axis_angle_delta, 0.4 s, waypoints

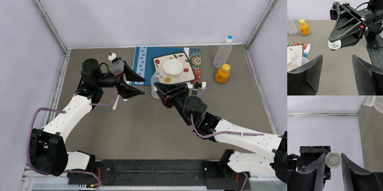R 273 -16 278, 89 46 -5, -4 -4 -100, 29. L 267 53 301, -2 -100 0, -100 2 2, 57. Camera -162 10 959, 50 5 -86, 1 -100 -5

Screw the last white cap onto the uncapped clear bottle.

right position: -0.1 0.4 2.1; rotation: 0.68 -0.69 0.25 2.4; gripper: 1.8
left position: 0.5 -0.3 0.8; rotation: -0.17 -0.20 0.96 1.9; gripper: 5.6
